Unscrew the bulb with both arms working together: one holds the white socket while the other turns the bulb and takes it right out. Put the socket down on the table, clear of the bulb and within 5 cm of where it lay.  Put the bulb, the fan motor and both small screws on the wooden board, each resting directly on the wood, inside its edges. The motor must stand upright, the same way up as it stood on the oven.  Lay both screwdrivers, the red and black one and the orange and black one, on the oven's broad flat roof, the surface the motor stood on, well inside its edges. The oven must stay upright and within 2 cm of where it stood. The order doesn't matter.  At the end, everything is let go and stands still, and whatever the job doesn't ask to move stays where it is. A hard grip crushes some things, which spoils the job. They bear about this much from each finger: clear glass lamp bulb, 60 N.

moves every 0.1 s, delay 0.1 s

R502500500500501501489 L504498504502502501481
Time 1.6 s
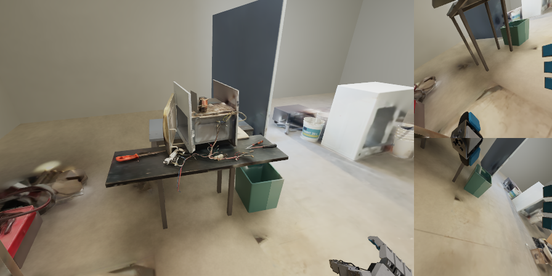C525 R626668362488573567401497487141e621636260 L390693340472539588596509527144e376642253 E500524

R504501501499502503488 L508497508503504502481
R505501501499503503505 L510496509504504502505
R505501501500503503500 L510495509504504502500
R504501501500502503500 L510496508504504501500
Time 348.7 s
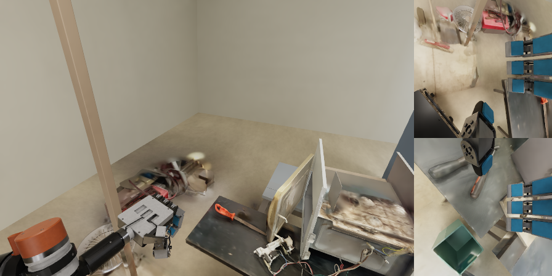C525 R677649318497600501479500402044e681593210 L470638356491599505503495600041e368601303 E500524

R499504497500498500500
R499504497
R500503498
R499502498
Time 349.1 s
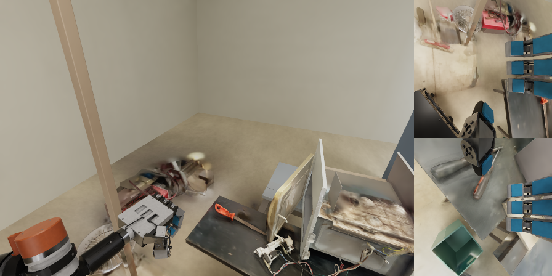C525 R677651317497600501480500402044e681594210 L470638356491599505503495600041e368601303 E500524

R499502498
R499502498500499500500
R499502498
R500502499
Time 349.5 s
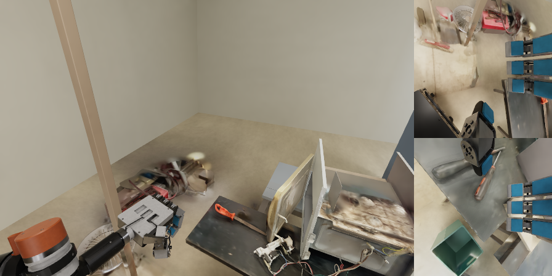C525 R676652316497600501481500402044e680594210 L470638356491599505503495600041e368601303 E500524

R500502499
R499502499
R499502498500499500500
R499502498
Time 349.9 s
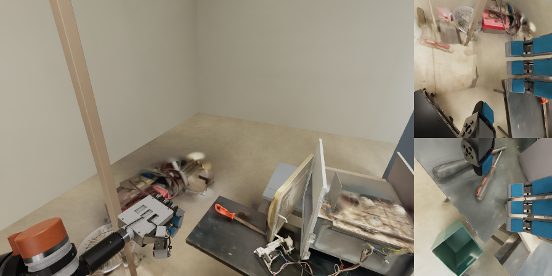C525 R676653315497600501482500402044e680595210 L470638356491599505503495600041e368601303 E500524

R500502499
R500502499
R499501498500499500500
R499501498
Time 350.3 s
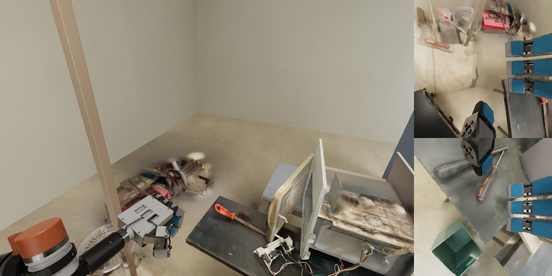C525 R676653315497600501482500402044e680595210 L470638356491599505503495600041e368601303 E500524

R500502499
hold
hold
hold
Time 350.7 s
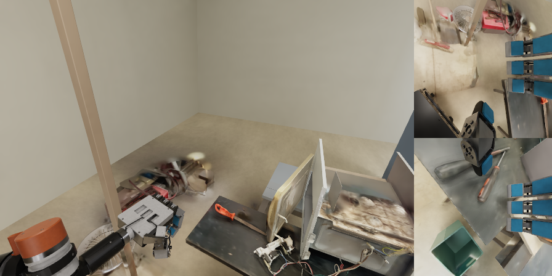C525 R676654314497600501483500401044e680595210 L470638356491599505503495600041e368601303 E500524

hold
R500505501
R499511503
R499513504
R500513503
R500509502
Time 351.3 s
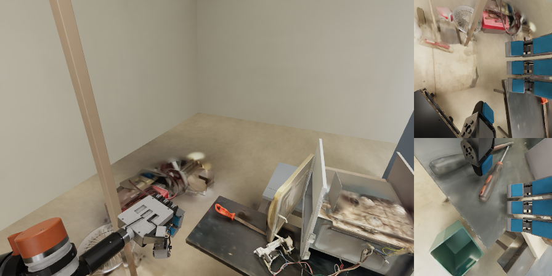C525 R676659315497600501483500401044e679598212 L470638356491599505503495600041e368601303 E500524

R500507501
R500508501
R499508501
R499508500
